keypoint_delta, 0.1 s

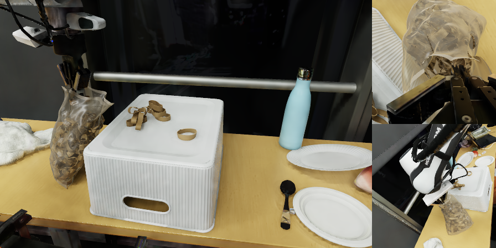R -282 241 634, -1 100 -2, -71 1 70, 6. Camera 443, 0 45 89, 100 -1 0

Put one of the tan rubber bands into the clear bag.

R495511497495500510503499502
